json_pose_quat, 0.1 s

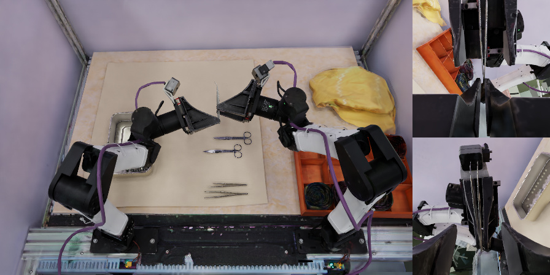R 317 9 253, 27 96 12, 37 1 -93, 57. L 289 34 239, 32 -94 14, -41 -1 91, 3. Camera -162 27 960, 48 3 -88, 1 -100 -3
{"right": {"position": [0.317, 0.009, 0.253], "rotation": [0.709, -0.664, -0.029, -0.237], "gripper": 0.057}, "left": {"position": [0.289, 0.034, 0.239], "rotation": [0.704, 0.657, -0.027, 0.269], "gripper": 0.003}}

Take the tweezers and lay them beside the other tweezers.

{"right": {"position": [0.327, 0.012, 0.253], "rotation": [0.707, -0.656, -0.027, -0.260], "gripper": 0.058}, "left": {"gripper": 0.000}}
